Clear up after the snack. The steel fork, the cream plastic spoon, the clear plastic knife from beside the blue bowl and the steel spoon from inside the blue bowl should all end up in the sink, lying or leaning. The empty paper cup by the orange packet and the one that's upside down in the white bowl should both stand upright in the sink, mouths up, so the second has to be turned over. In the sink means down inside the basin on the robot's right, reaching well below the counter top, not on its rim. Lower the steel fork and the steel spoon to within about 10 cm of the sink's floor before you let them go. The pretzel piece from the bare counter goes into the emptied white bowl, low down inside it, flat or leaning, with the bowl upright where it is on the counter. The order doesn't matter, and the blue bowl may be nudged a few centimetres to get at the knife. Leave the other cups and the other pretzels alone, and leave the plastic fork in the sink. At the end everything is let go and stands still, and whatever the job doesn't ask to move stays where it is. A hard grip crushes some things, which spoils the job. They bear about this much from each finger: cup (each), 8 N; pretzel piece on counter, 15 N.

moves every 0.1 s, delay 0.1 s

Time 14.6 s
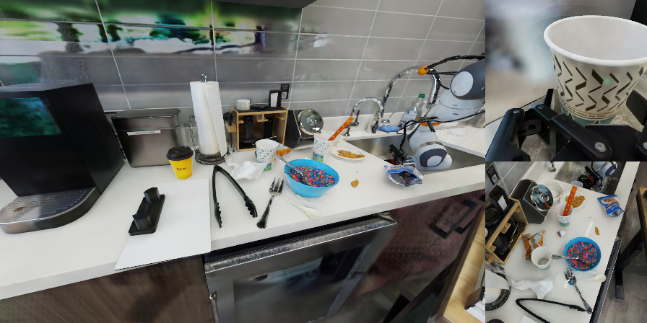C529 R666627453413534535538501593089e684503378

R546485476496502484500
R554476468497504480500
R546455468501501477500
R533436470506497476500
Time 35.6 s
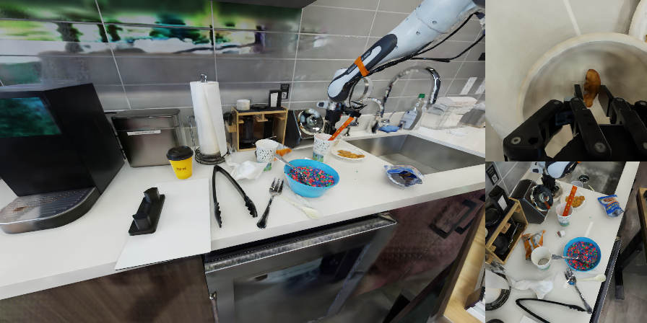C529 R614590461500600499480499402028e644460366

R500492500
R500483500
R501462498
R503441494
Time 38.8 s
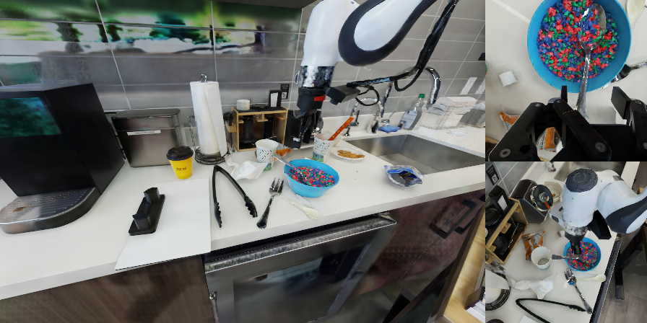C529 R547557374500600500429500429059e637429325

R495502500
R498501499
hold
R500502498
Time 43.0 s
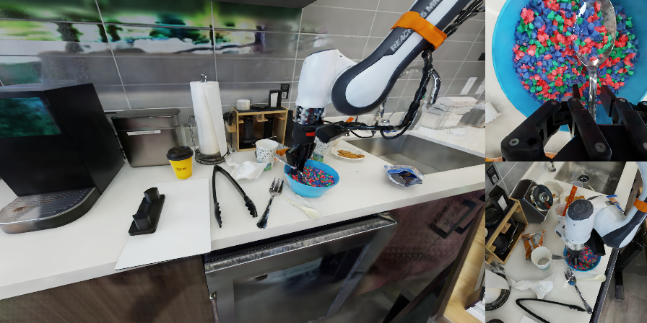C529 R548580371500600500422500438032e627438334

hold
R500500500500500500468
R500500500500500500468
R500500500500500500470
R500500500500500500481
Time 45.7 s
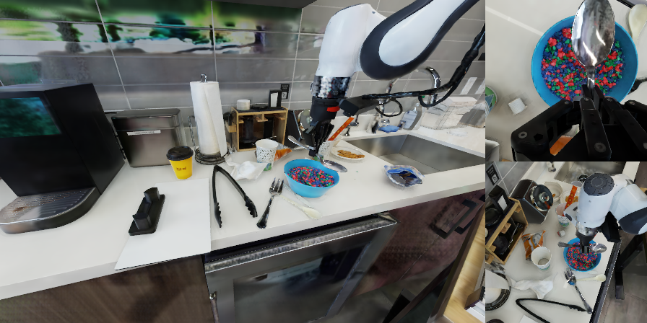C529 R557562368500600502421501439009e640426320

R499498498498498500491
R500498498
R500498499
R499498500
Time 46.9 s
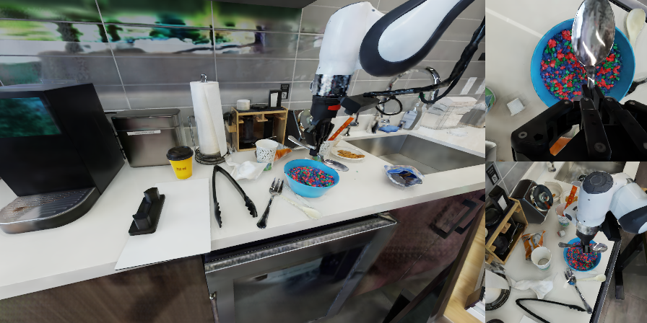C529 R557561367500600500422500438009e640426320

hold
R508501501
R516500502500502500491
R540497505500505500491
R563494507500507500491
R585491511501510500491
R598487513503511500491
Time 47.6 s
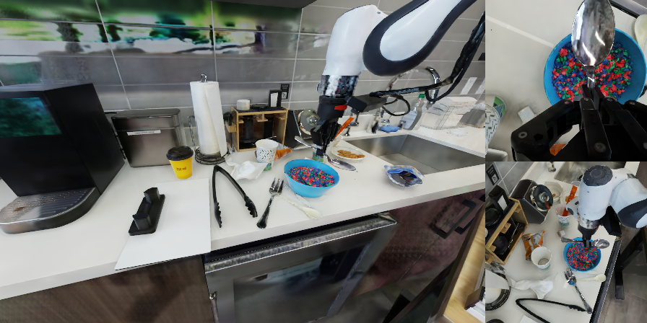C529 R565561369500600497419499442009e644425318

R602488517504512501491
R602489519504513501491
R598493525504513502491
R595497530504514502491
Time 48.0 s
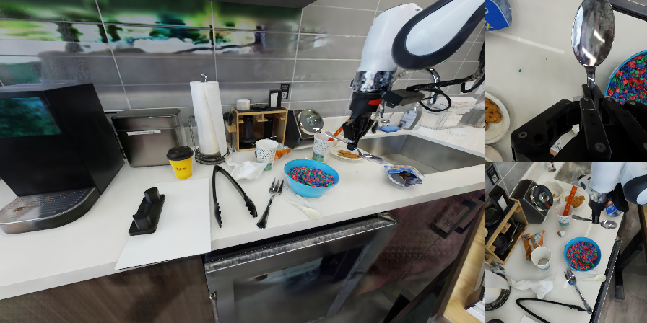C529 R594559375502600496412500453009e654421309

R592500535504514502491
R590503538504514502491
R588504541504514501491
R588505542504514501491
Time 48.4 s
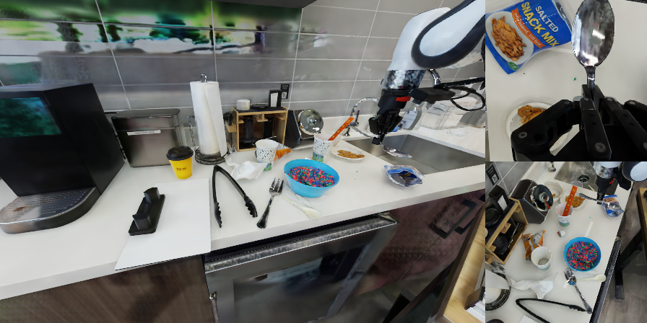C529 R621559386500600497406499467009e660419305

R587509542503512500491
R586514543503511499491
R583523545502509498491
R581530547502508498491
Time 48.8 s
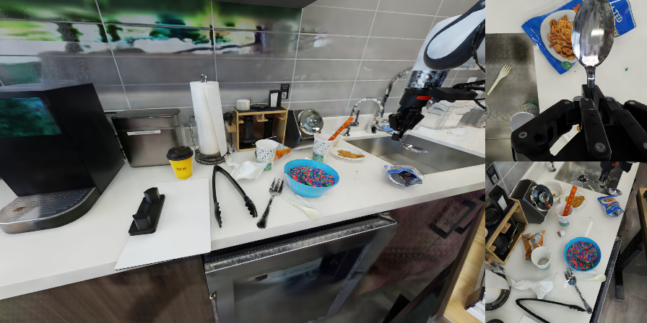C529 R647560397498600498402498481009e664420309

R579541548502506498491
R578548548501504498491
R576557547
R575562547
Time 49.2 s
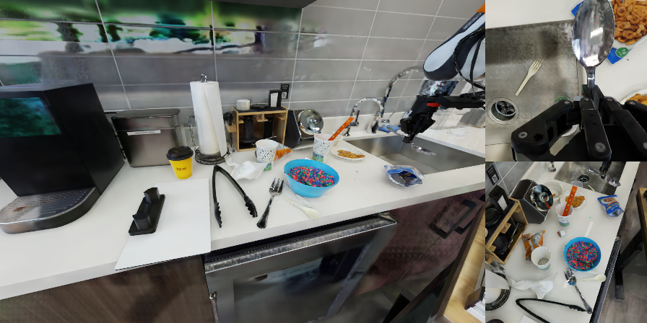C529 R670568408498600499401498488009e666423324

R575566547
R576568547
R576569547
R575569548
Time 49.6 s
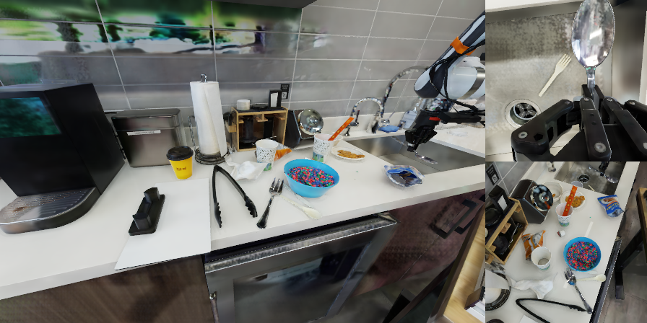C529 R691583419498600498401498489009e670433344

R569571544
R565574541
R555578532
R547582524502499498491
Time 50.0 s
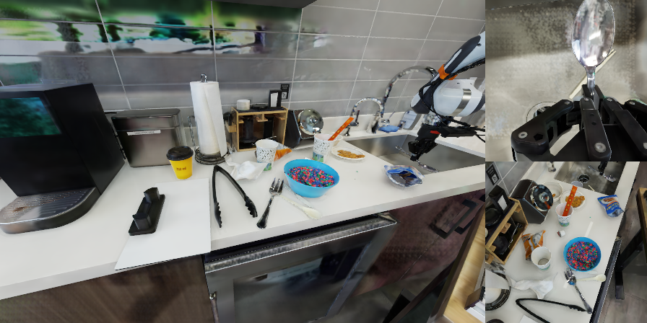C529 R713603429498600498401498489009e680452362

R537580517503499498491
R530576513503499498491
R522559510503499498491
R517544510503499499491
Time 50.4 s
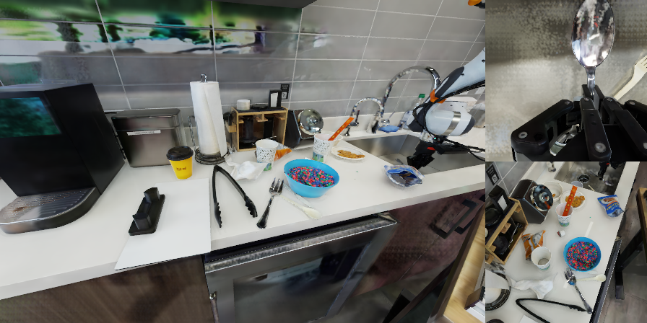C529 R721622431498600498401498488009e687466369

R512526510503500499491
R508514509503500498491
R506506507503500498526
R504503505502499498526
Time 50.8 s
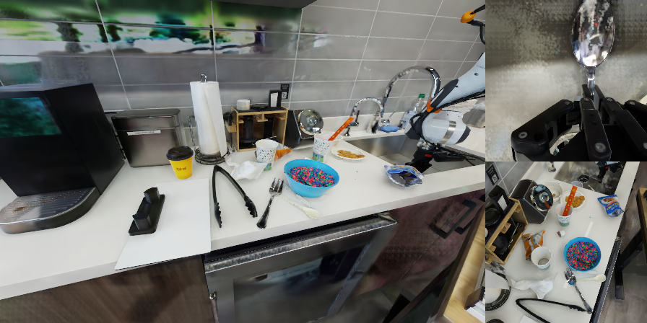C529 R724629432498600498401498489010e690474372

R503503503502499498525
R503504501502499498516
R503505500501499498507
R503505500
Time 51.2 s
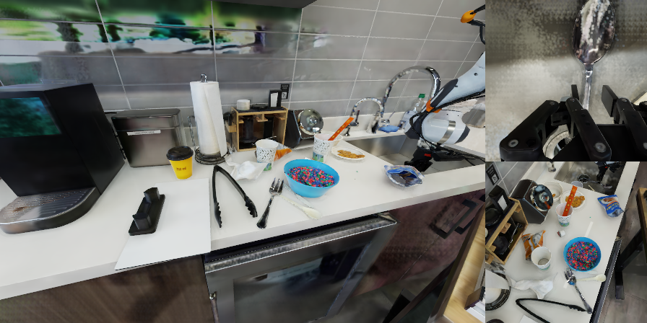C529 R724629433498600499401498489035e690474372

R503505500
R503505500
R502505499
R502503499
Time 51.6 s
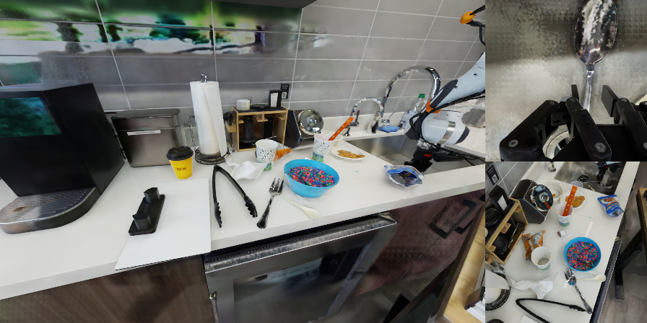C529 R725629433499600499401499488036e690474372

hold
hold
hold
hold
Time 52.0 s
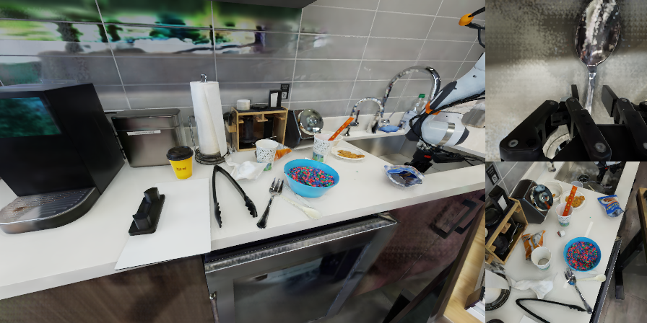C529 R725630433499600500401499488036e690475372

R497489499
R495480498
R486455495
R478432490
R463417481499502500488
R450409471498504501488
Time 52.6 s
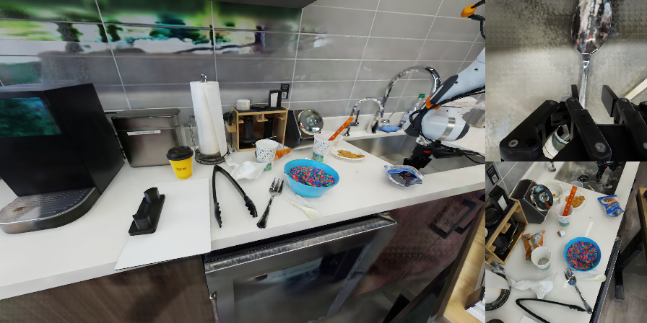C529 R722622436501600502401501486035e687468370

R435413460497506502491
R427419452497507502500
R422425447497508502500
R422429445497508501500
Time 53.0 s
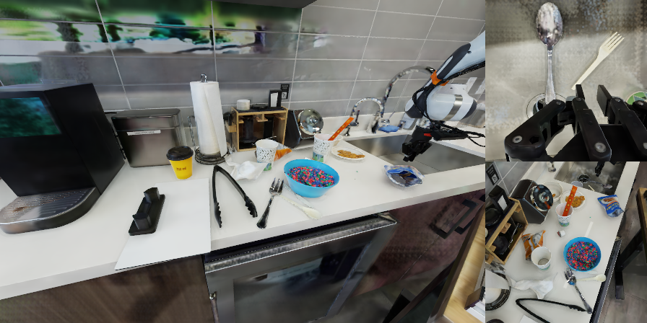C529 R706600432500600503401501489024e676449360

R423431444497508501500
R424431445497508501500
R425436444497509501500
R425441443497509501500
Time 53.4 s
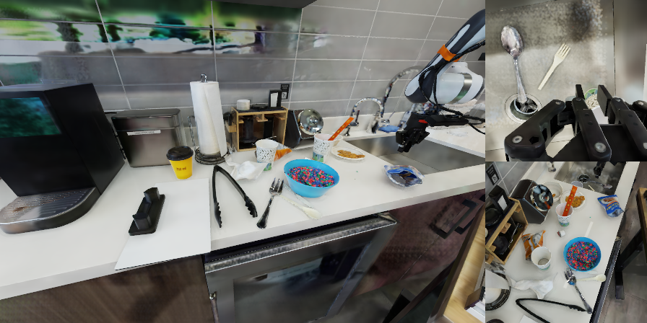C529 R683582422501600502400501494024e665433344

R424450441498510501500
R424458440498510501500
R423467438499510501500
R422474437499511501500
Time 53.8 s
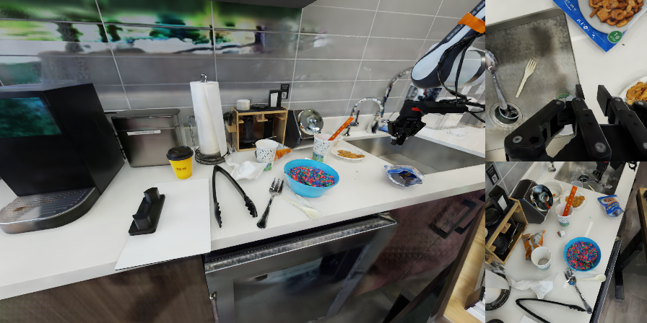C529 R659570409500600501400500501024e662424325

R421481436499511500500
R421485435498511500500
R423487436498511499500
R424487438499511499500
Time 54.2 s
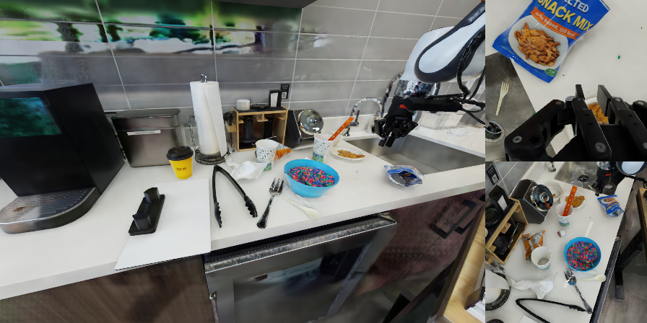C529 R633565393499600501400499509024e661420313

R424488441499512499500
R424489442499512499500
R423491446498512499500
R422493449498512499500
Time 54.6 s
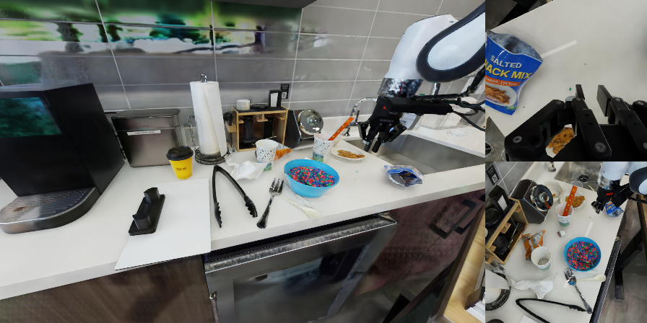C529 R608563378499600502402498517024e658420306

R419495455498511499500
R416499461498511499500
R412505466497510498500
R410510471496509497500
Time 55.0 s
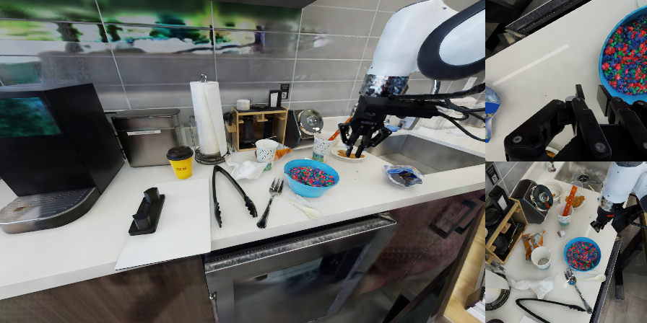C529 R583561364497600503403496525024e653420305

R408513475496509497500
R406515477496509497500
R405516478497509497500
R405516479497508496500
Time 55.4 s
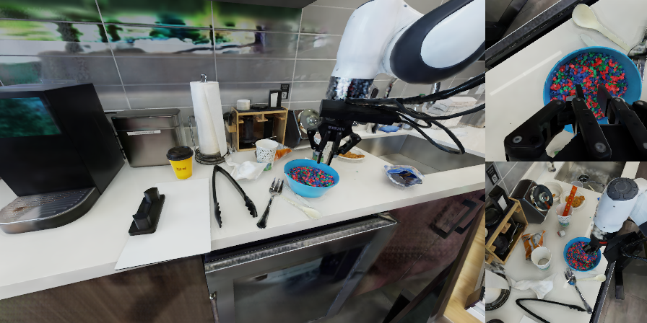C529 R556562355497600502405496531024e642424314

R413515481498508496500
R422514485498507496500
R443512492499506496500
R460509498500506496500
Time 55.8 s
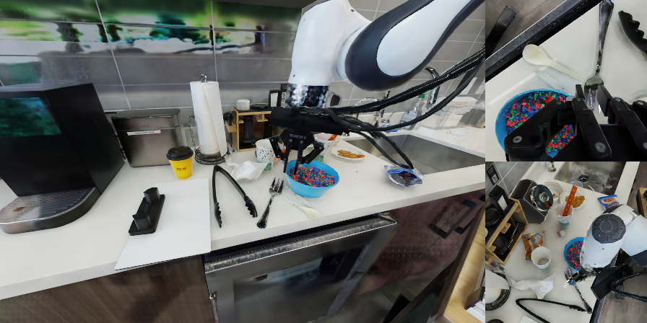C529 R531565347497600500406497535024e628432322

R479506503500505496500
R491503505501504497500
R498501506501503497500
R502500505501503497500
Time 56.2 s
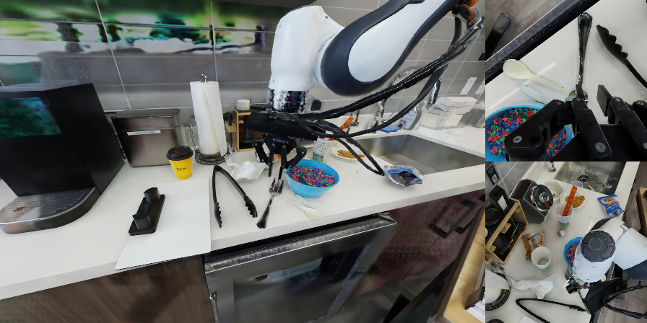C529 R522567346497600499407498537024e622437325

R503499504501503497500
R503500504501503497500
R502500503501502497500
R501500502
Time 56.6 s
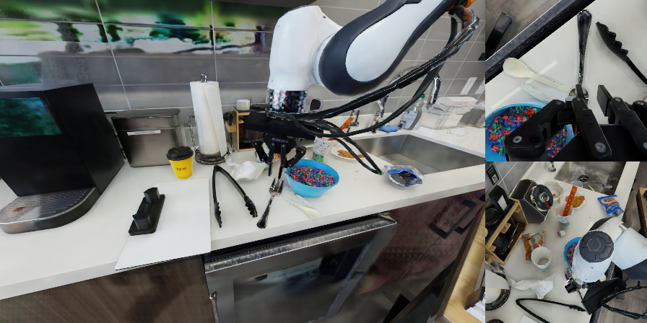C529 R523567346498600499408499538024e621438325

hold
hold
hold
hold
